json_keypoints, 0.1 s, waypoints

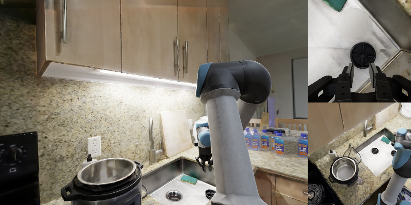R 439 -447 175, -2 -14 -99, -69 -71 11, 26. Camera 40 396 599, 72 -70 0, -70 -72 -2
{"arm": {"points": [441.5, -430.9, 293.9, 454.7, -431.1, 172.4, 423.0, -463.8, 177.7]}}

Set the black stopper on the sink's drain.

{"arm": {"points": [451.7, -407.8, 223.9, 456.6, -407.7, 102.1, 426.7, -437.1, 108.2]}}
